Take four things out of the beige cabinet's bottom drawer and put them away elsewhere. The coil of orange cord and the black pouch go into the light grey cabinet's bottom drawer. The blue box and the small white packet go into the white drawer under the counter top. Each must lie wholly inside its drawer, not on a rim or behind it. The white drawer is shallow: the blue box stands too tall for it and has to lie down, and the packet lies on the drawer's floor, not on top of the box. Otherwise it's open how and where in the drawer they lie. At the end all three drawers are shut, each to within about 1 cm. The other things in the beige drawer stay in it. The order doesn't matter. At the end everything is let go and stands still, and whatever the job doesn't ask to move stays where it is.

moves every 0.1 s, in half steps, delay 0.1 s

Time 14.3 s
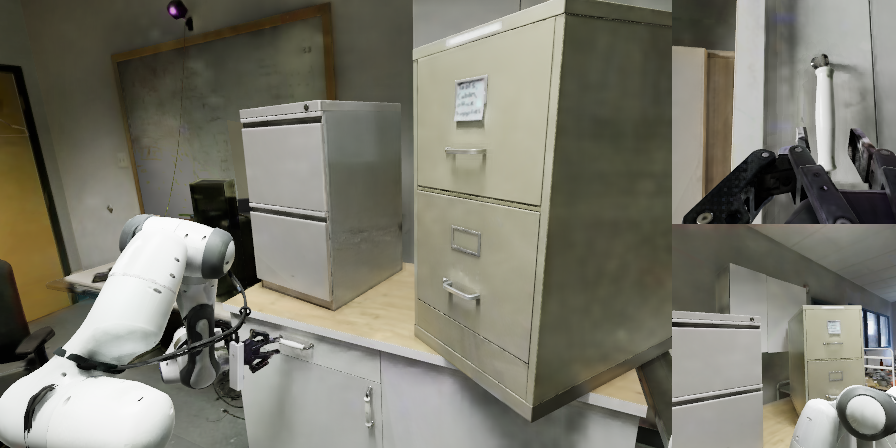C514 R448669524584515553490599487037e418556433

R532518522494510500500
R529516519494506500500
R531514515493504502500
R531512515493502502500
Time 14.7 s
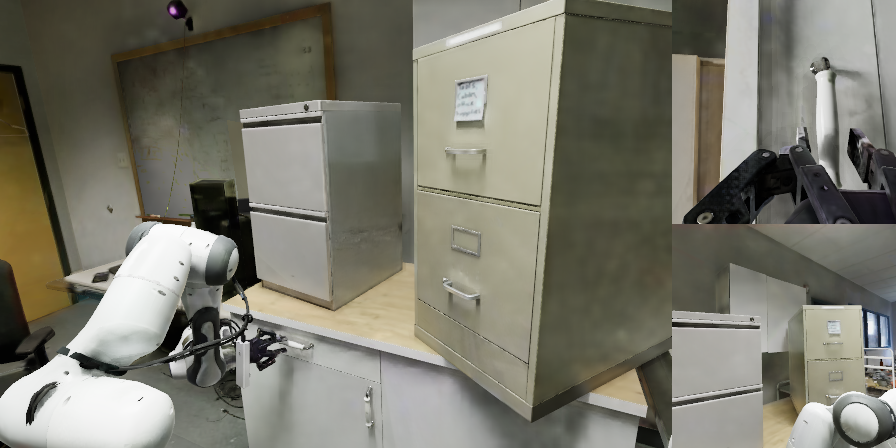C514 R452671527586514549491599488037e419560435

R526512516493500502500
R524514517492500504500
R522514516492498504500
R521514518492498504500
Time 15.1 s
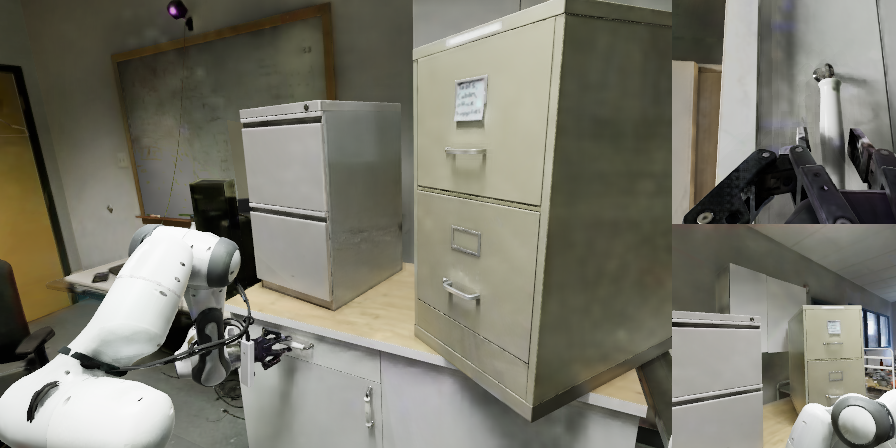C514 R455671528587514548491599489037e420561436

R517514517492496504500
R514512515492496504500
R511512512492496504500
R507510511492496504500
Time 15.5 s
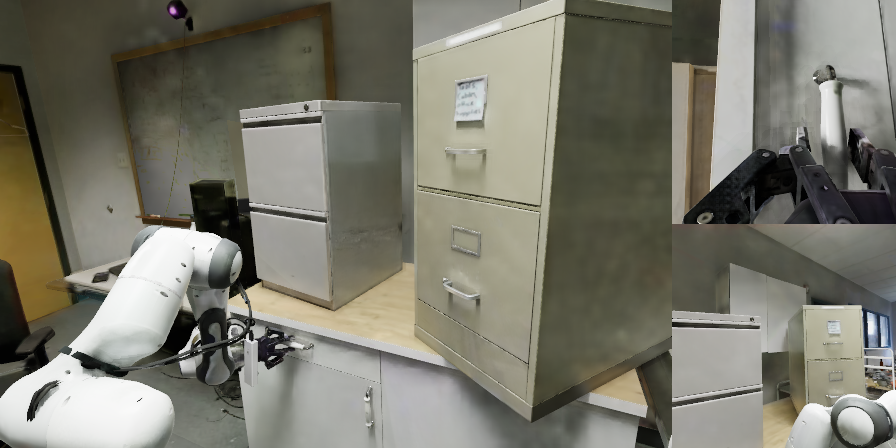C514 R457671529587514548490599489037e420561436

R505510510492496504500
R504510508491496501463
R504510508491496501463
R504510508493496502466
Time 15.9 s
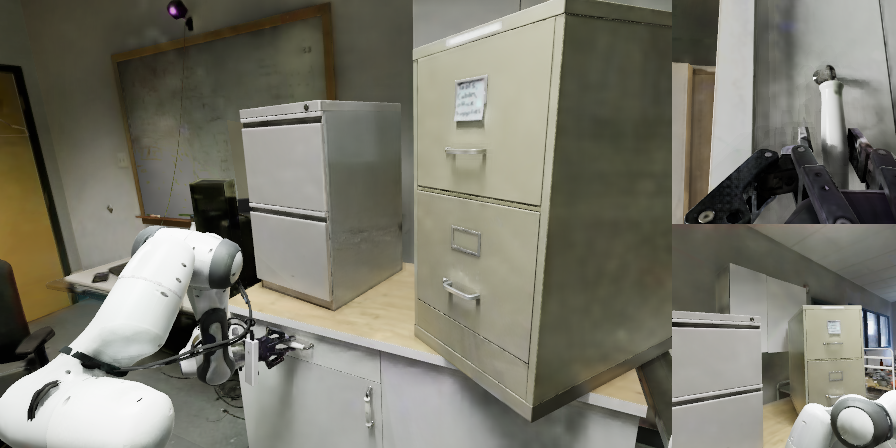C514 R457672529587514548490599488023e420562436

R504508508495498502476
R504502506497498501486
R504502506497498501487
R504502506497498501487
R504502506
R504502506
R504502506
R504502506
R504502506
R504502506
R504502506
R504502506
R504502506
R504502506
R504502506
R504502506
R504502506
R504502506
R504502506
R504502506
R504502506
R498502495
R489502483
R475502463
R463502444
R443502420
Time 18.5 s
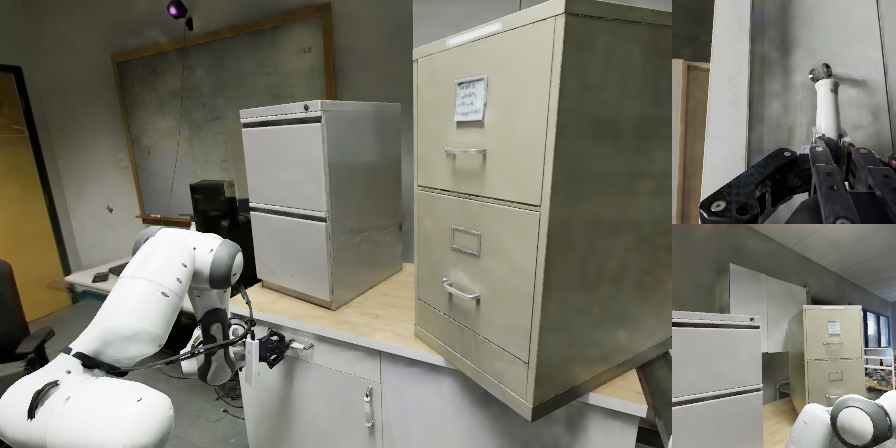C514 R457672529586515548490599486013e420561436

R428502398
R429502401
R421502393
R417502392
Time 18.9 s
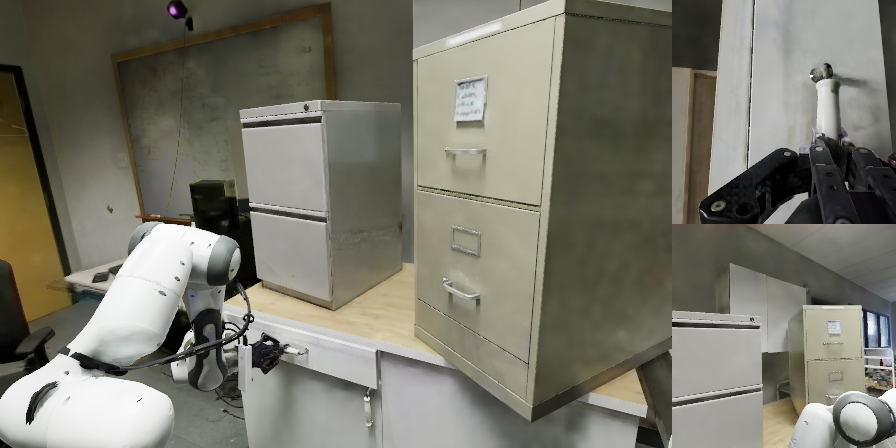C514 R452672520586515549491599486013e419558434

R422502404
R417502400
R411502398
R418502409
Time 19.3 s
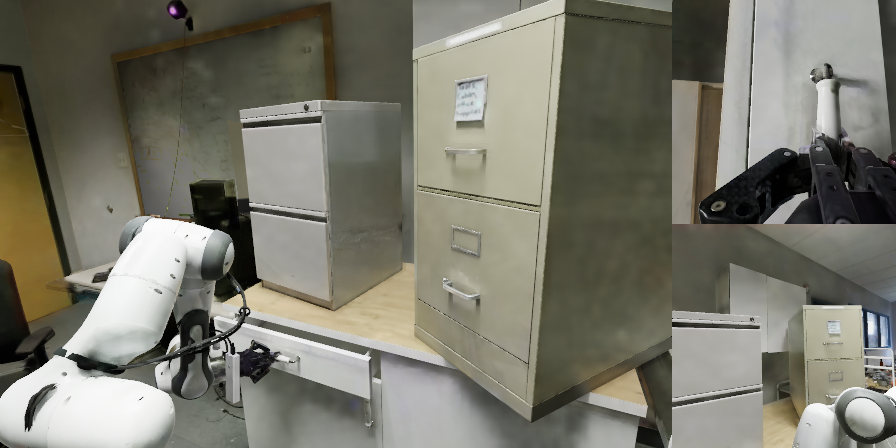C514 R446672510587515548491599485013e416555433

R410502406
R406502405
R411502415501496504490
R406502411501496504490
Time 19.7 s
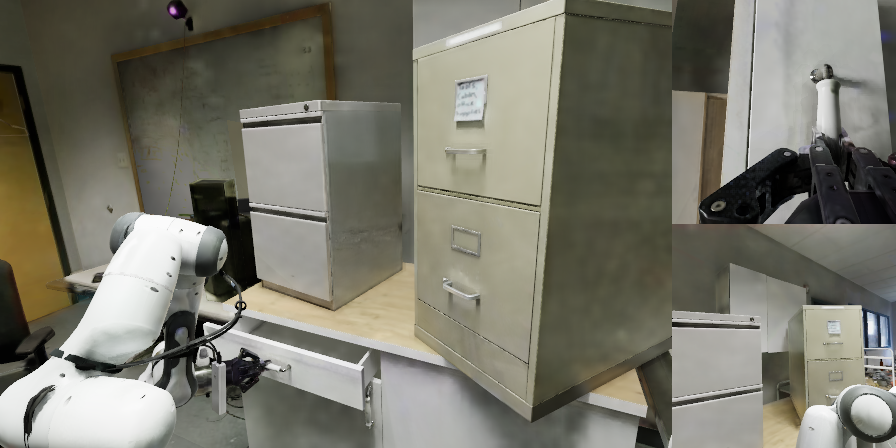C514 R440672499587514546492599485013e413553432

R401502409500496506490
R405502422500494506490
R401502420502492507490
R400502422502492505490
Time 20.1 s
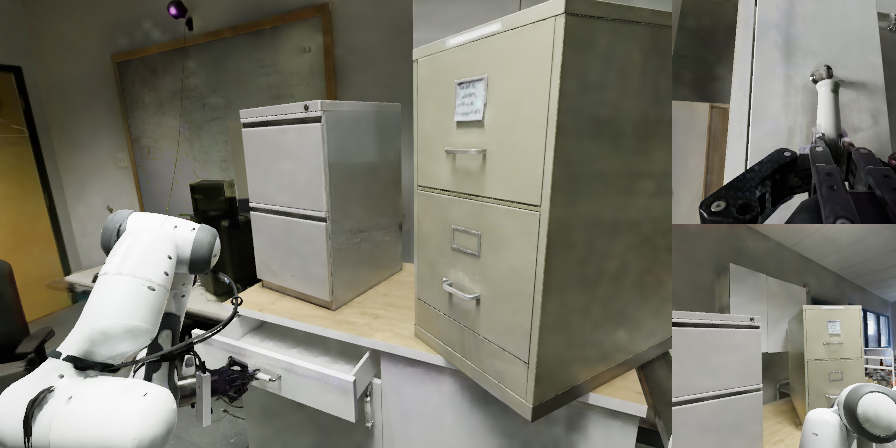C514 R435672489588515545492598485013e410552432

R400502428502492505490
R402502435502490507490
R407502446502490507490
R412502456502490507490
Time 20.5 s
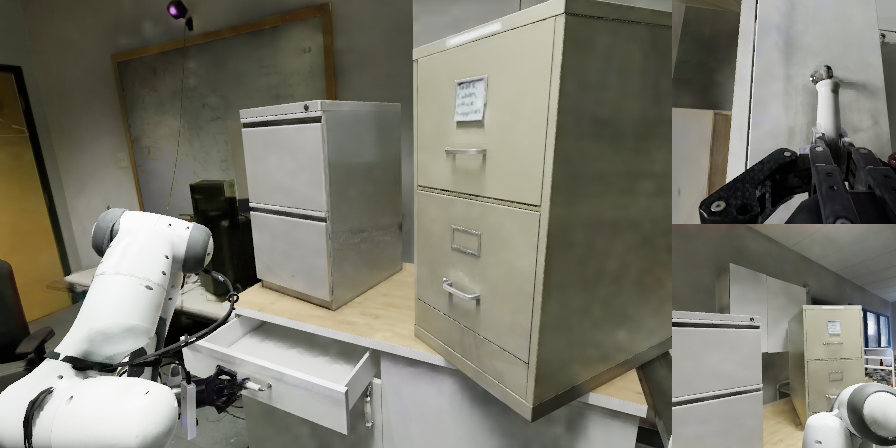C514 R429672479589514544492598485013e406551431

R417502466502490507490
R420502474502488507490
R425502484504488508490
R426502486504488508490
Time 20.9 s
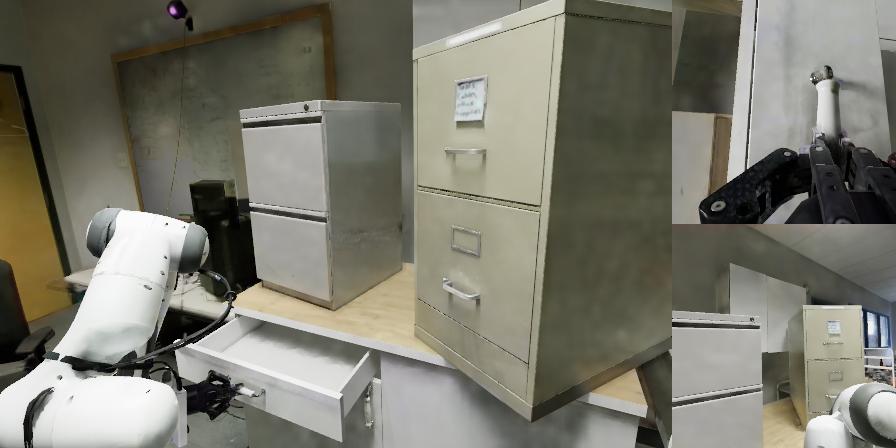C514 R427672475589514543492598484013e405551431

R424502486504488508490
R423502483504488508490
R421502483504488508490
R424502486504488508490
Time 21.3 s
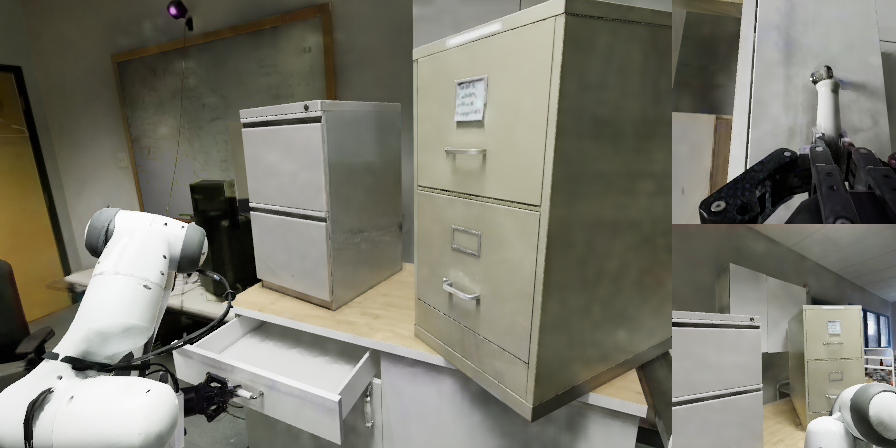C514 R426672473589514543492598484013e404551431

R427502491504488508490
R429502496504488508490
R430502499504488508490
R432502501504488508490
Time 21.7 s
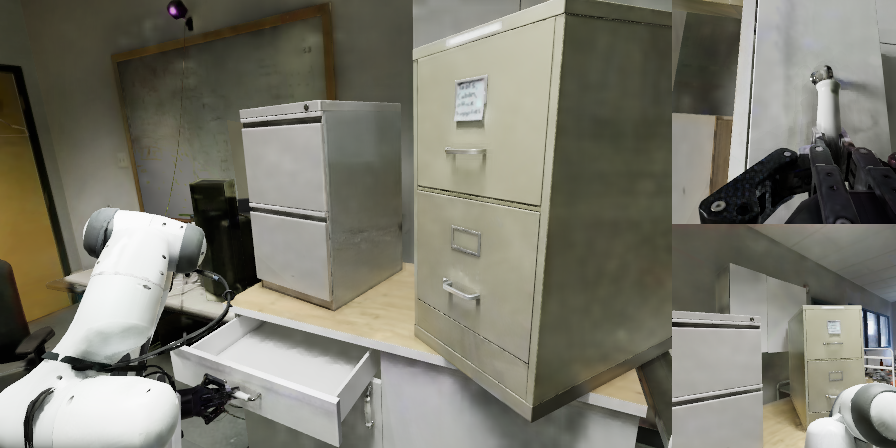C514 R425672472589514543492598484013e403551431

R432502501504488508490
R432502501504488508490
R432502501504488508490
R432502501504488508490
R432502501504488508490
R432502501504488508490
R432502501504488508490
R432502501504488508490
R432502501504488508490
R500500500500500500490
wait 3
R494500492
R491500484
R488500479
R488500479
R484500473
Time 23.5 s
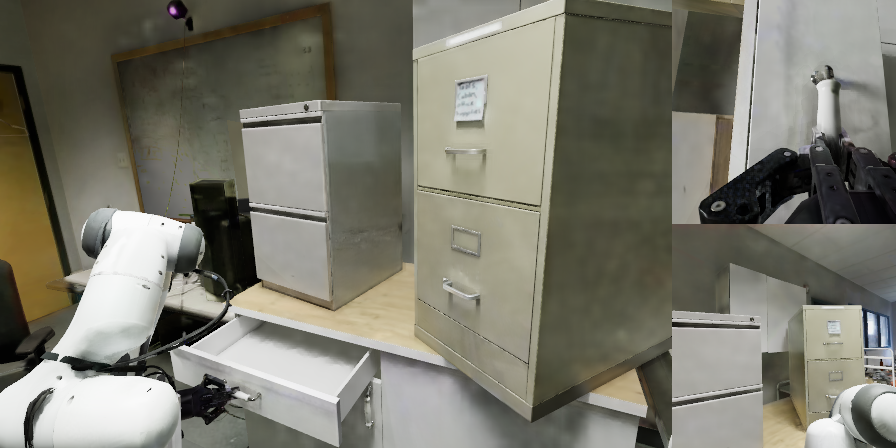C514 R425672472589514544493598484013e403551431

R482500468
R479500463
R476500460
R477500462
R480500465
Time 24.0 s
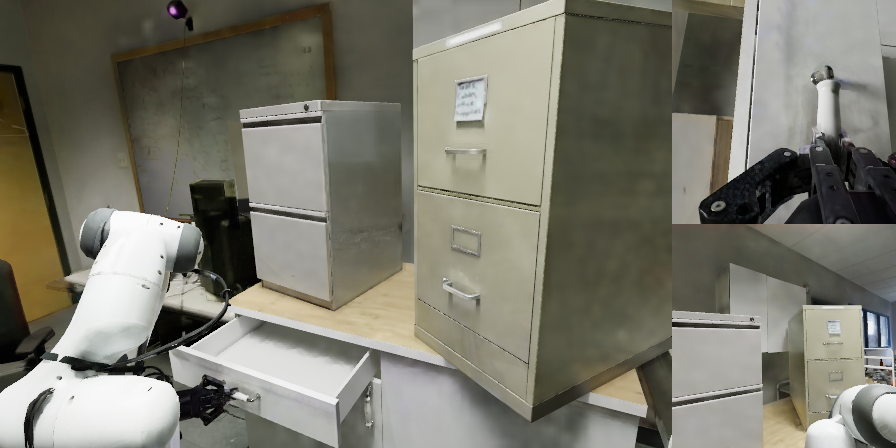C514 R424672471589514543493598484013e402551431

R481500470
R485500471
R484500473
R484500473
R484500473
R484500473
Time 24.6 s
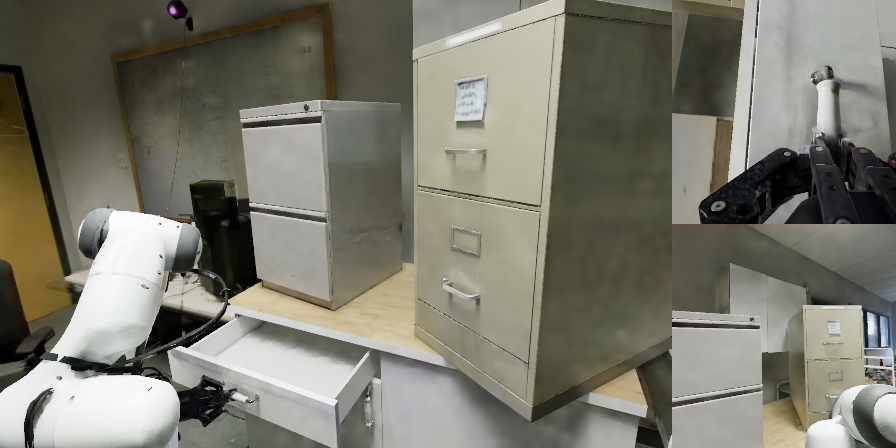C514 R424672470589514543493598484013e401551431

R486500474
R487500478
R488500481
R490500481
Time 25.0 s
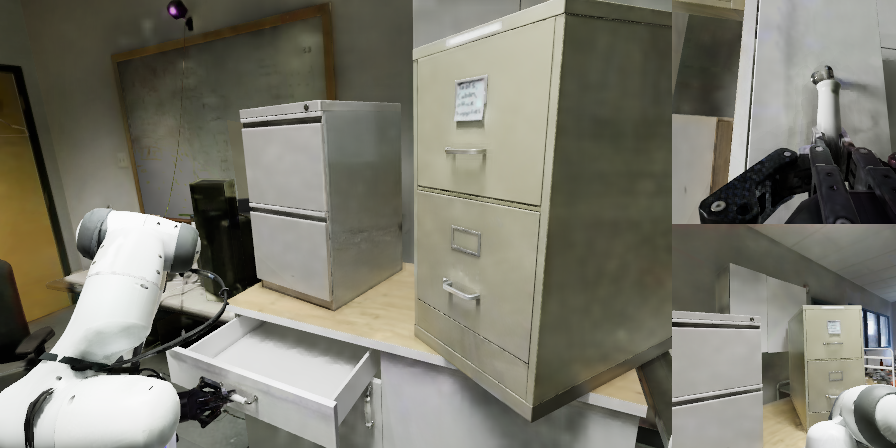C514 R424672469589514543493598484013e401550431

R490500481
R490500481
R490500481
R490500481
R490500481
R490500481
R490500481
R490500481
R491500490501500503524
R492498497501500503524
R466494483501500503524
R444482472503500499515
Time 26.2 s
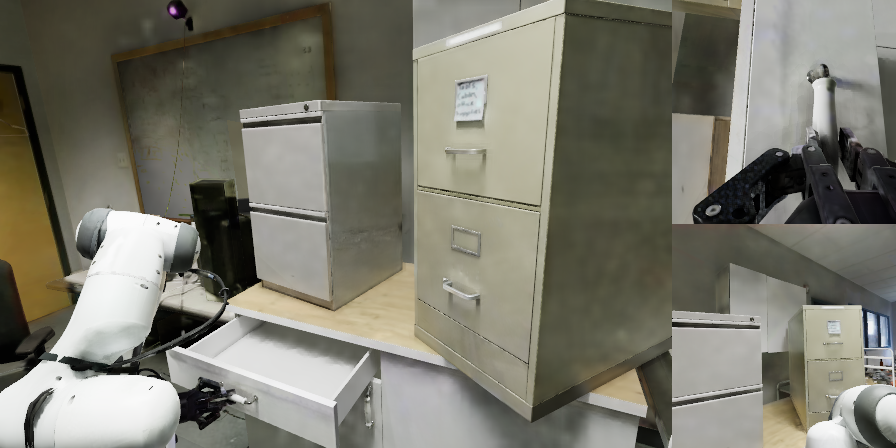C514 R422673469589515543491598483031e399550430

R436478466503500499505
R440438483500500494514
R453400502497502490514
R477360528494504487531
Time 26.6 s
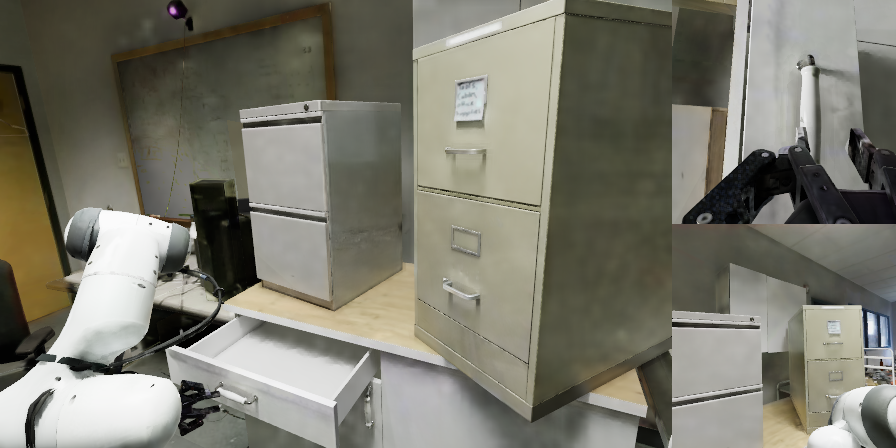C514 R411671465588517544490598481047e396547428

R494330547490504486521
R508358537494504487530
R520360545493502491524
R527368550489502494514
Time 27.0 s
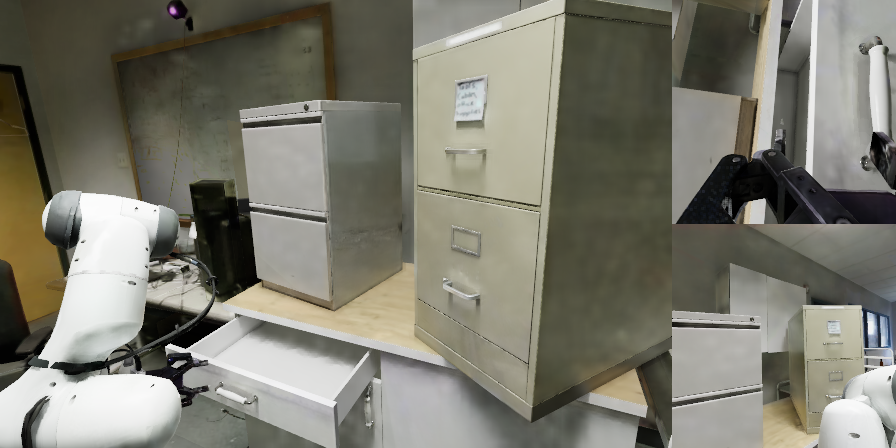C514 R408653473589515543495597478077e396537419

R534370572489500500510
R541368589490500505505
R543384594495500507506
R544400592497498508500
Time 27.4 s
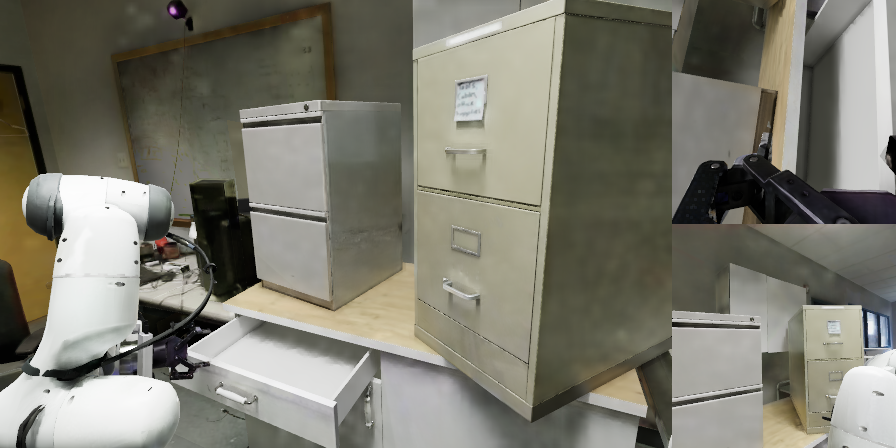C514 R410638485588519542492596473087e399528409

R542420585499496508500
R536446560
R538448560499496504500
R541448563499496504500
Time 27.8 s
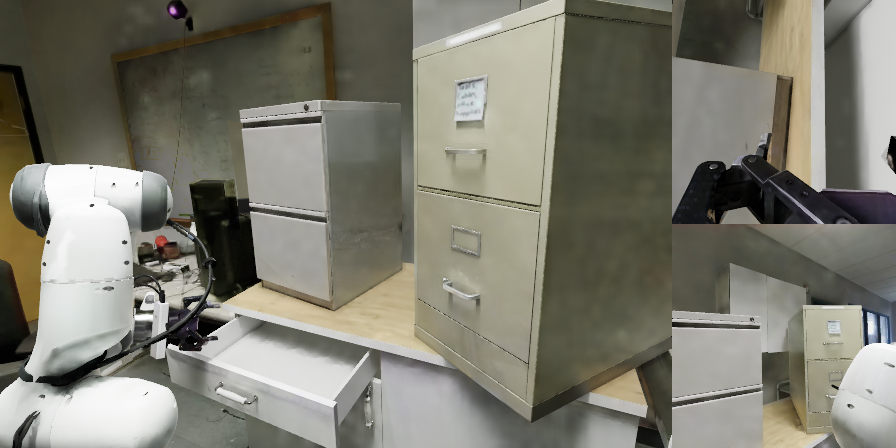C514 R413630496586525544486595473087e402524402

R545440576501494504500
R542446560
R552434574501494504500
R557426590500492506500
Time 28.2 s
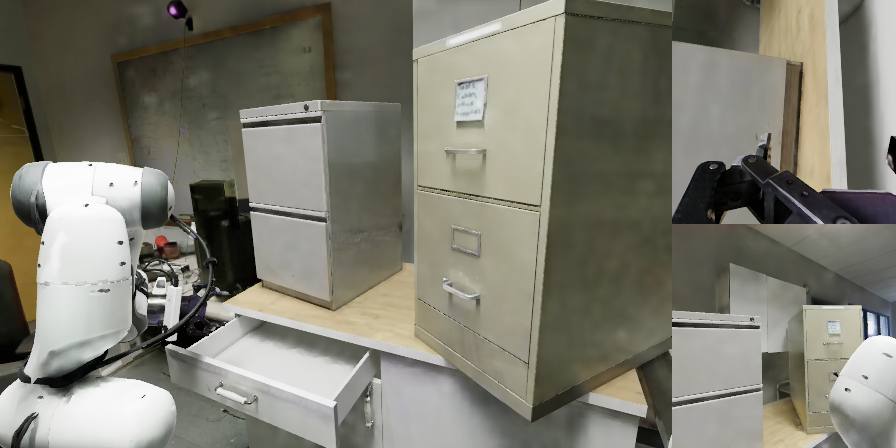C514 R417624506584528547483595473087e404522400

R565412608502488507500
R575402618504486508500
R577398617504484508500
R576396614504484508500
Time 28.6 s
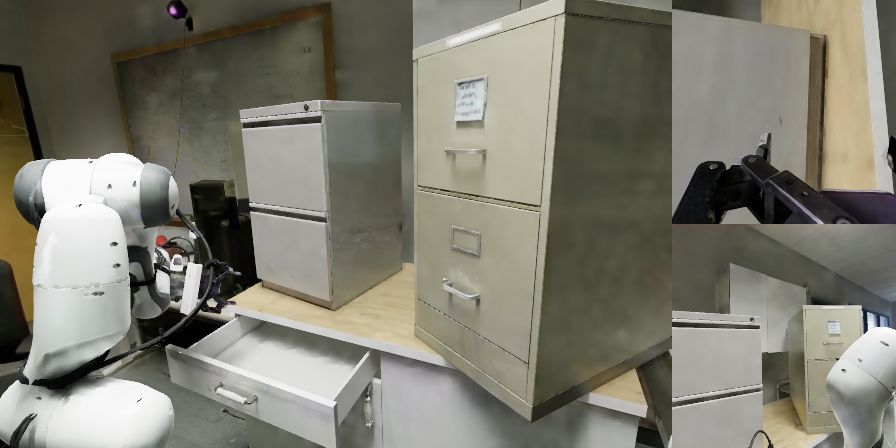C514 R424613523578533554478594473087e408521398

R573394611502482505500
R570390608503480503500
R569388605506478502500
R569388603506478502500
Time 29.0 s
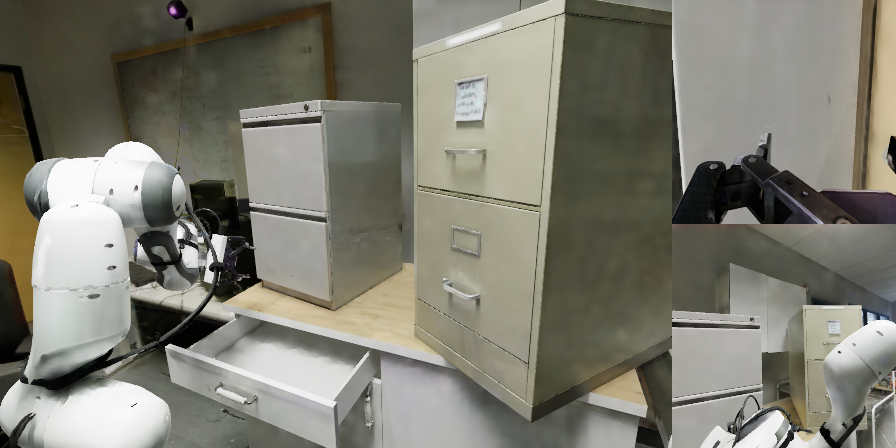C514 R431598540569536563476593473087e411521397

R570386601506476500500
R570388601504474499500
R556424575503482499500
R543462547501492498500
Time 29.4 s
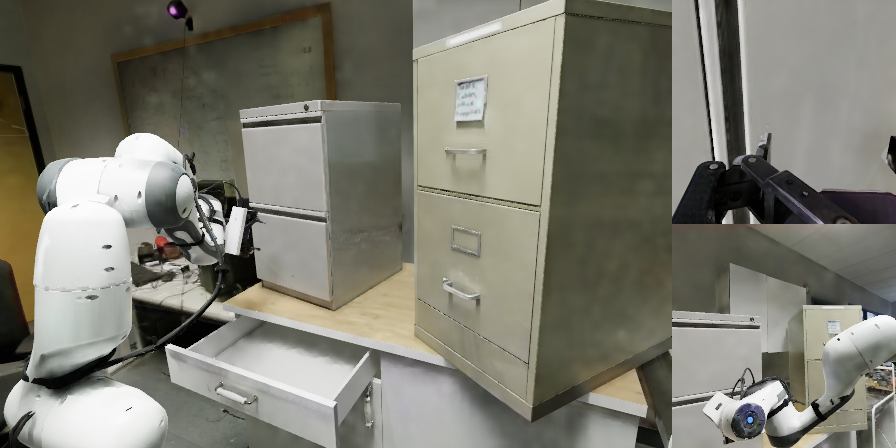C514 R438580554559535573477594474087e415522398

R529494525
R519508513
R518506509
R519502507
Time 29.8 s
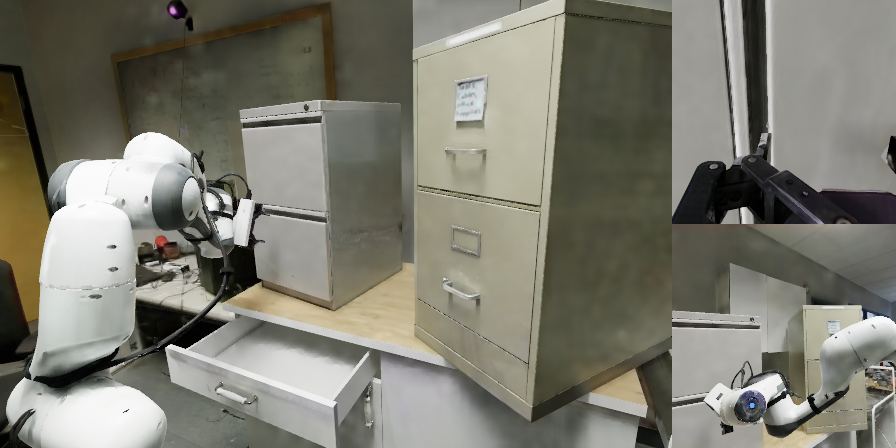C514 R440580556558535574477594473087e416523399

R518500504
R516498502
R515498499
R510498497
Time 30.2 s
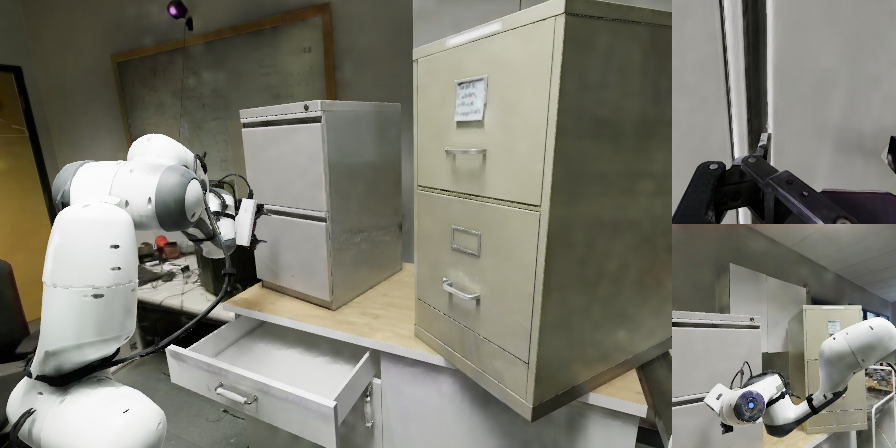C514 R441580557558535573478594473087e417523400

R503498497
hold
hold
hold
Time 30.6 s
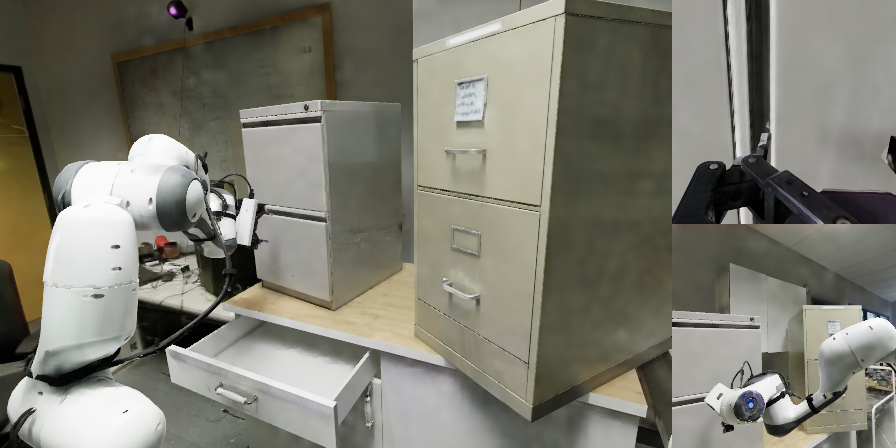C514 R442579557559535573478594473087e417523400

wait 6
R512508513
R526514528
R536516542
R540518555
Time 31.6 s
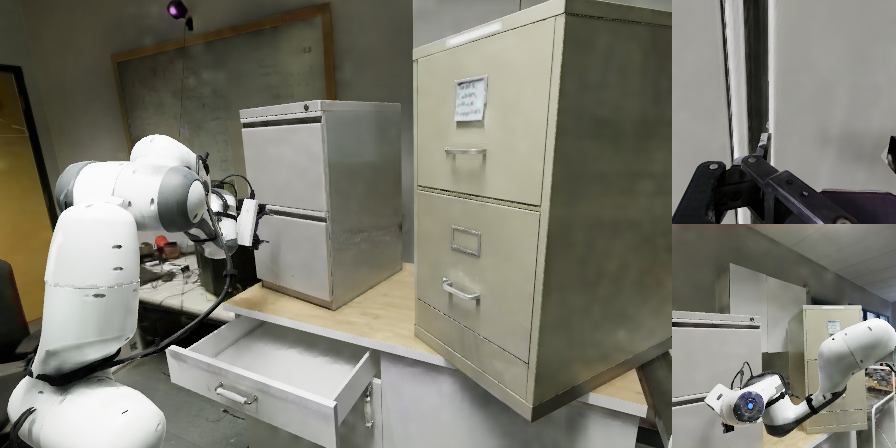C514 R444581558560535572478594473087e418524402

R530512547
R521508542
R514502537
R513498534
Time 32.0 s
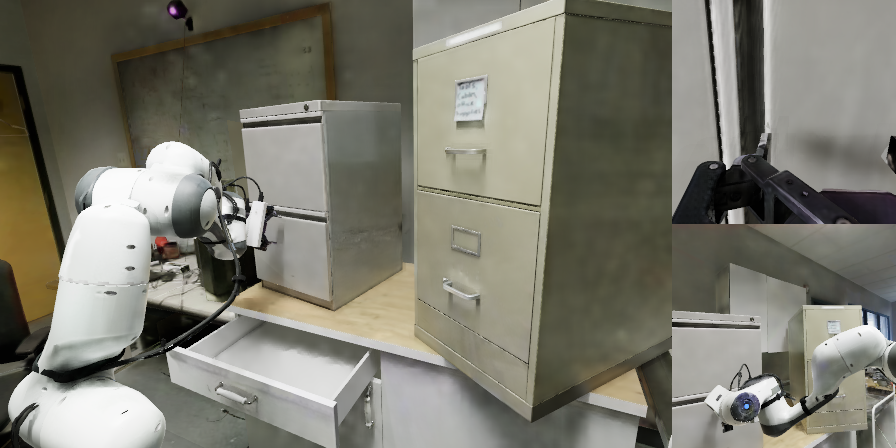C514 R449583563560535572478594473087e421527406

R514496533
R516498533
R514498533
R509500529
